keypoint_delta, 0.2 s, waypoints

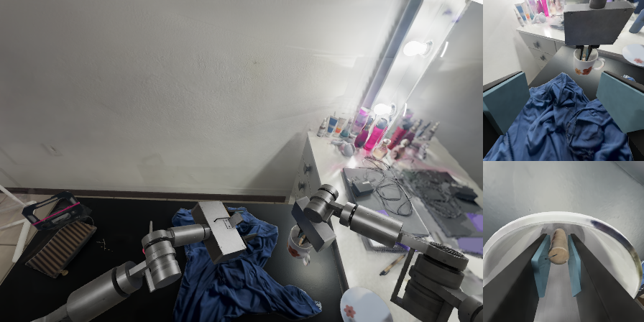R 232 777 373, -1 100 4, 42 4 -91, 17. L 16 624 338, 67 59 45, 48 11 -87, 73. Base. Camera 821, 1 72 69, 100 -1 0

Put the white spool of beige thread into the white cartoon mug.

R500501501508502484494500514 L500500500502501496498499504 B500500500
